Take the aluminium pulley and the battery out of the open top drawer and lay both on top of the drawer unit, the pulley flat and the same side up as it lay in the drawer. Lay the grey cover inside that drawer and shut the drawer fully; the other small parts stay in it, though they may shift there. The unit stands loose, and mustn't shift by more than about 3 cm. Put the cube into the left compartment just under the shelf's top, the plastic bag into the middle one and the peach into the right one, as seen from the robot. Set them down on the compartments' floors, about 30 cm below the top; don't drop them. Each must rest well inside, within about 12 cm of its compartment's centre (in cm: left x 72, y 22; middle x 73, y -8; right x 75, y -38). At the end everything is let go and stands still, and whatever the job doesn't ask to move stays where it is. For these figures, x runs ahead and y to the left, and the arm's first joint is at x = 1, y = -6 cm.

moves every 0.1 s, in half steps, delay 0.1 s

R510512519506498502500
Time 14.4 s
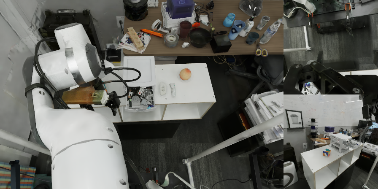C563 R463668311516591461402520508088e489590226

R522524536509496505500
R535538555515496507500
R549548566516494508500
R553552570519492508500
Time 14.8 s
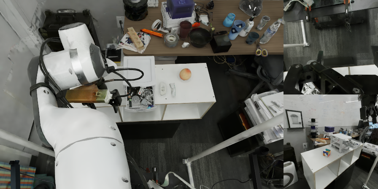C563 R465671316513593466402517508088e489590227

R555554572519492508500
R555554569521492507500
R555556569521492507500
R540540546515492504500
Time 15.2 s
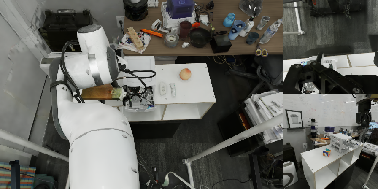C563 R472679328509597476401511507088e491590229

R540540546515492504500
R543544551515492504500
R548552561516492506500
R554560563516492506500
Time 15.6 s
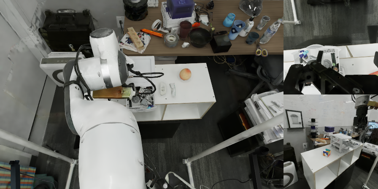C563 R476685335506598483400507505088e492591231

R556564564515494504500
R556564564515494504500
R540546546510494503500
R536542541509494502500
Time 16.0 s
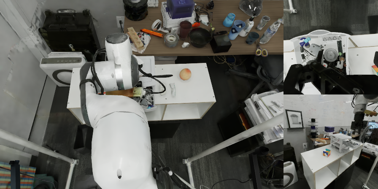C563 R483694345503600491400503504088e493592236

R533536538509494502500
R532534537512494502500
R532532534509494502500
R527530527507496501500
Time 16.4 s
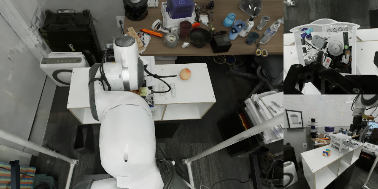C563 R487700351502600495400502502088e494593241

R520520519504496501500
R517516517504496501500
R516514516504496501500
R517512517504498501500
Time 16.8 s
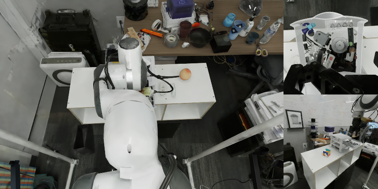C563 R490703353501600497400501501088e495594243

R518514515504498501500
R517514517
R516514516504496501500
R513510513
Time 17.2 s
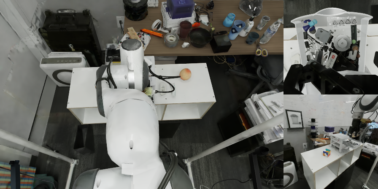C563 R491705355501600498400501501088e495594245

R511506509
R509502505
R509500505
R509500505
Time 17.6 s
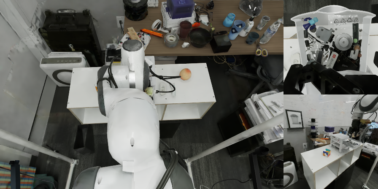C563 R491706356501600499400501501088e495594246

R507500504
R507500504
R504500501
hold
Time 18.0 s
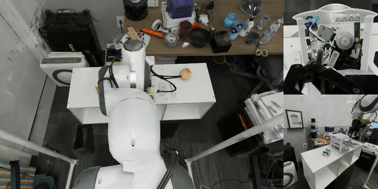C563 R492706356501600499400501500088e495594246

hold
hold
hold
R496516499502494501462
R493532499502486501462
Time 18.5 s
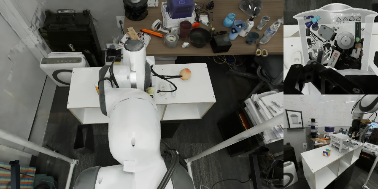C563 R493706356501600500400501499087e495594246

R491554498499476502465
R490568497499470502475
R488570498499476502485
R490564500500484500494
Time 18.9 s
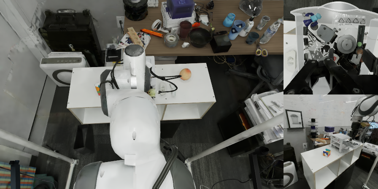C563 R492713356500600500401500488053e496595248

R492550501500492500500
R494536501
R494518501
R497506500
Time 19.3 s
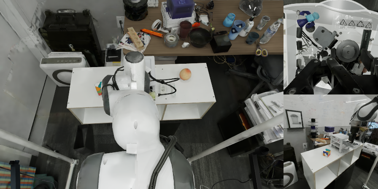C563 R492722356499600500401499484050e496597252

hold
hold
hold
hold
R498498499501498498460
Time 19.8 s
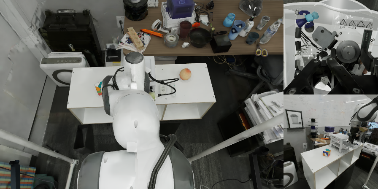C563 R491722356499600500401499483050e496597253

R498500499501498498460
R501500498501500498460
R503500497500500500463
R503482497500500500473
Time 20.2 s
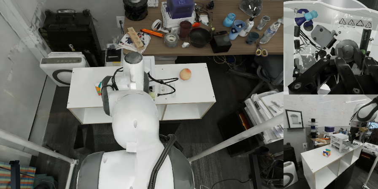C563 R491722357499600500402500482025e496597253

R503464497498500499476
R503436497498500499476
R502410494498500499476
R504408493
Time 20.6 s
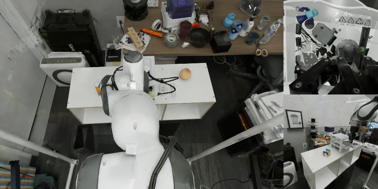C563 R491719357500600501402500482024e496597251

R503418490
R502446488
R499470489
R498486490493502502490
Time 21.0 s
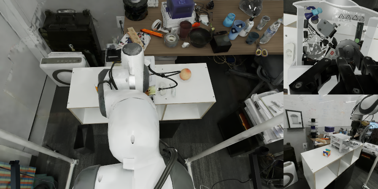C563 R491709357501600503402501482024e495595246

R498492490493502502490
R499492492495502503490
R498490493495502503490
R498490496
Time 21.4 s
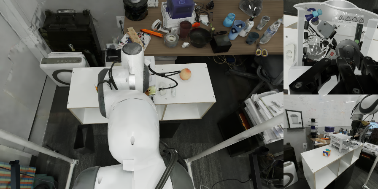C563 R492708357501600501402501483024e495594246

R496492499
R496494499
R496498499
hold
